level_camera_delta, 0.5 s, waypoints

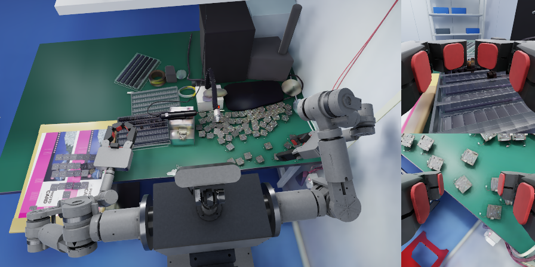R 431 1174 574, -30 90 30, 71 1 70, 106. L -464 1165 748, 8 2 100, 100 5 -8, 2. Camera 1284, -2 87 50, 100 2 0

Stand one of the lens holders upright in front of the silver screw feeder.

R500500500500500500499 L500482496501500499498
